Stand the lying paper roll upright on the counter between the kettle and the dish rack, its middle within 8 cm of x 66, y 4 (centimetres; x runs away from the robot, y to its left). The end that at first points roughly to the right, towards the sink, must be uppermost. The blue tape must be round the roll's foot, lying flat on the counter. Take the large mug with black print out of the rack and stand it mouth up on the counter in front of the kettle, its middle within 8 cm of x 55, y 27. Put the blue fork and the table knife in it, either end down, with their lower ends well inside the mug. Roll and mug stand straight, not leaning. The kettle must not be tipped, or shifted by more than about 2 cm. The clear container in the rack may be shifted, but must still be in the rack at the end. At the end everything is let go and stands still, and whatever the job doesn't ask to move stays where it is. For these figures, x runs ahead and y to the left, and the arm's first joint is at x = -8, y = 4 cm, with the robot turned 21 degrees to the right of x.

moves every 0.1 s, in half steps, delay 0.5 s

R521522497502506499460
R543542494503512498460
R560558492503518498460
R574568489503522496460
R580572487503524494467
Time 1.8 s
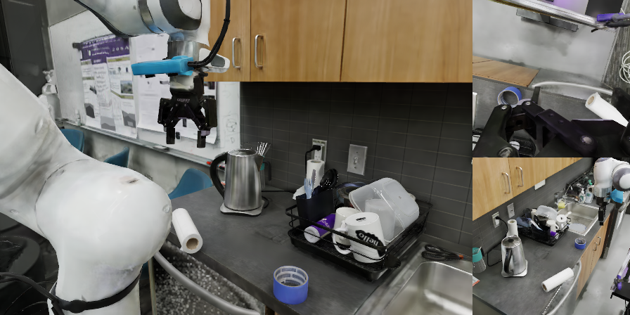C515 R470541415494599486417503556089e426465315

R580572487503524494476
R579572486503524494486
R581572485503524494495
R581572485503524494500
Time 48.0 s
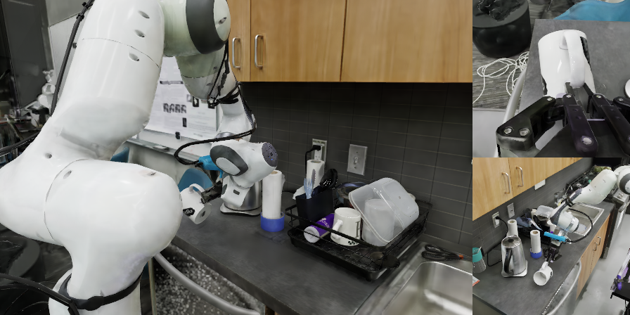C515 R472605497445563554570500572016e469479391

R508494489478502478490
R510498485477502476490
R510500485475502475490
R511504482475502475490
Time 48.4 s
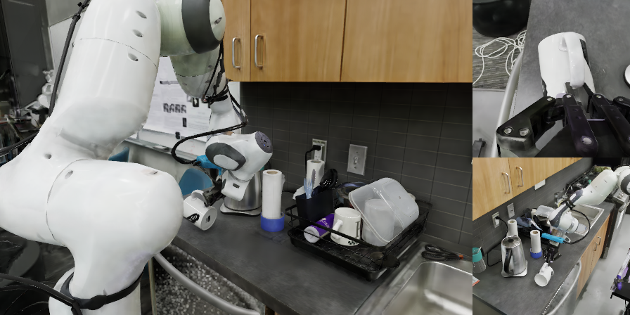C515 R474607496451573547570500572016e466478391

R511504482475502475490
R506504485483502482490
R503504489490502490490
R501504490494502494490
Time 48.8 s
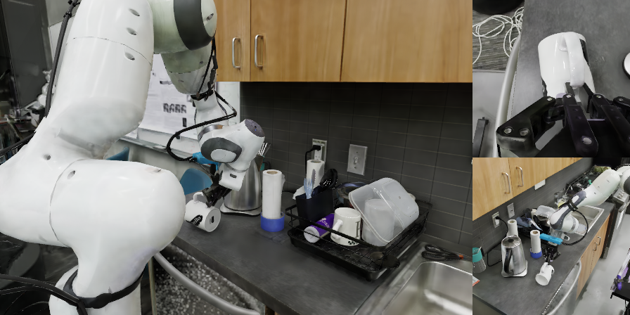C515 R476607496460583539570500572016e463477391

R501504490
R501504490
R501504490
R500504491
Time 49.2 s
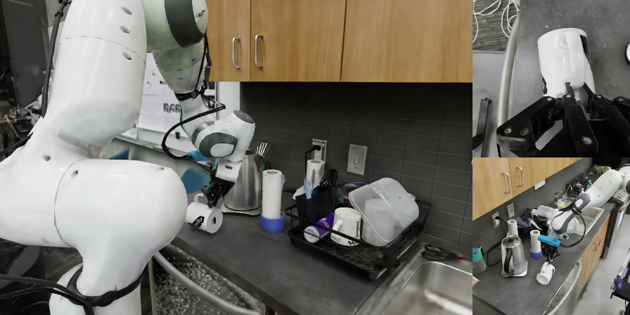C515 R477607494469590530570500572016e459477391

R500504491
R501504493
R501504493
R501504493
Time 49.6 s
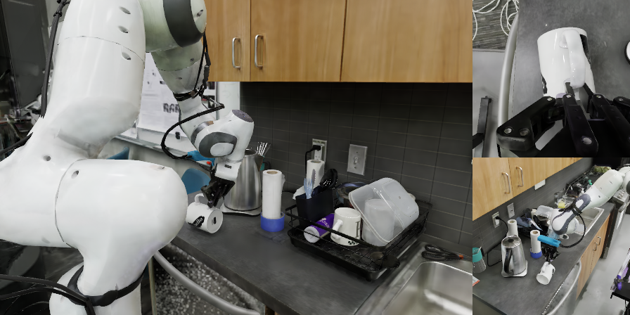C515 R477607494470591529570500571016e459477391

R501504493
R499504494
R499504494
R500504496
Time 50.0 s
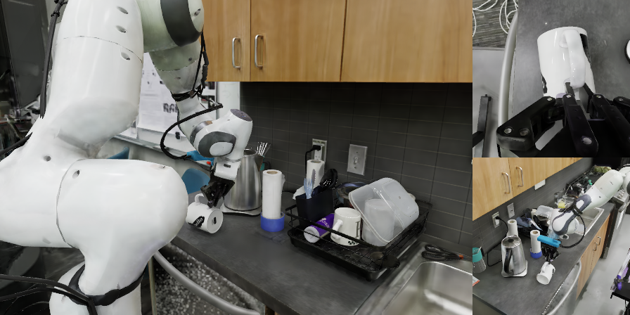C515 R477607494471591529570500571016e458477391

R498504497
R498504497
R498504497
R498504497
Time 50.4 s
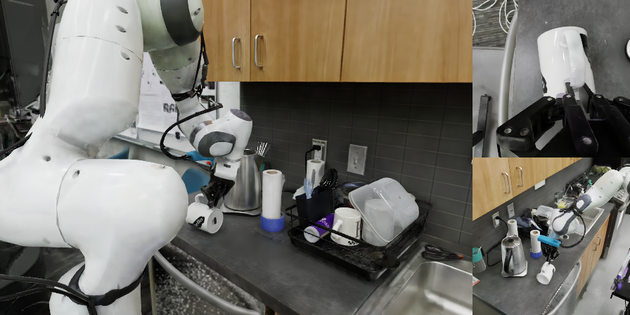C515 R477607494472592529570499571016e458476391

R498504497
R499504498
R499504498
R499504498
R499504498
R499504498498498501514
R499502498498498501513
R494502501490498490513
R491494512481496478507
R484482529475496468500
R477476540473496465500
R475474546471496464500
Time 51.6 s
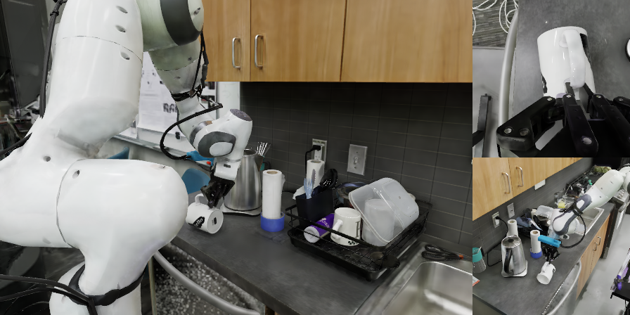C515 R477608492472592528570500571023e457476391

R481476547470496462500
R487478551470496462500
R488480552469496460500
R488480552469496460500
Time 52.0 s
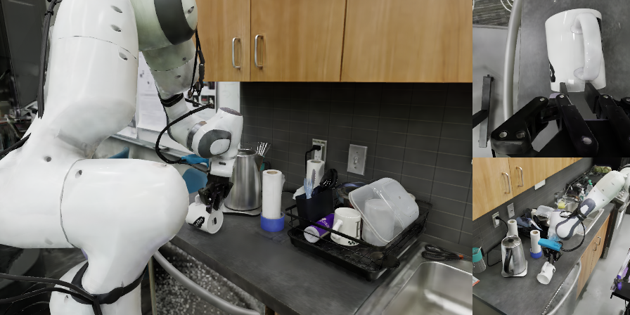C515 R477609489483597516568500573030e454477392

R490482552468494459500
R488482552470494459500
R488482552471494461500
R489484550479496471500
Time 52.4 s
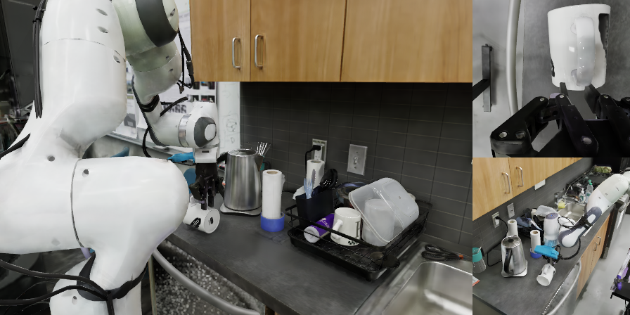C515 R474607490502600499566500575030e445479394

R486484549479496471500
R487482546476496470500
R486482545481496474500
R484486545488496482500
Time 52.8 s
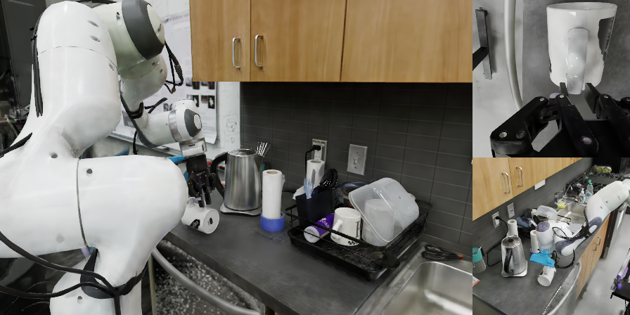C515 R472606492522596482563500577030e438486400

R484488541495496491500
R486488536
R487484530
R485484527
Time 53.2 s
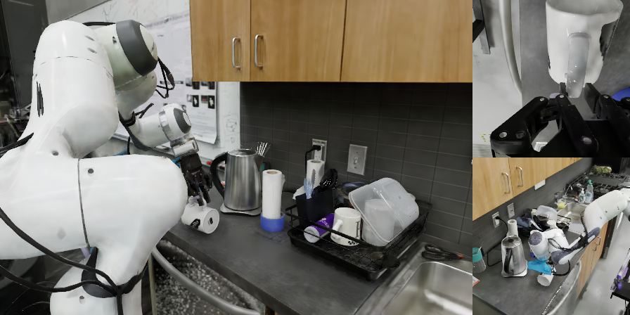C515 R472605494538587469562501578030e433495405

R484486525
R487488521
R490494515
R493498508
